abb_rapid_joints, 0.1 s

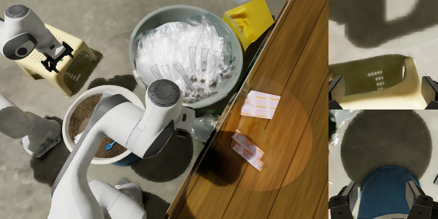R joints 5 -42 -2 -136 -1 95 27, 330 -288 430, 0 1 -100, -93 -36 0, 55. L joints 0 -41 0 -154 0 113 46, 328 300 305, 0 1 -100, -100 2 0, 85. Camera 198 -389 1136, 25 19 -95, 58 -81 0
T_ROB_R: MoveAbsJ [5.3,-41.6,-2.5,-136.4,-1.0,94.9,27.4], vmax, fine, tool0;
T_ROB_R: g_MoveTo 54.8;
T_ROB_L: MoveAbsJ [0.1,-41.0,-0.3,-154.4,0.4,113.2,45.9], vmax, fine, tool0;
T_ROB_L: g_MoveTo 85.0;

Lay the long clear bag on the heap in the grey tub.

T_ROB_R: MoveAbsJ [10.4,-42.4,-1.9,-131.3,-1.5,88.5,18.8], vmax, fine, tool0;
T_ROB_R: g_MoveTo 55.0;
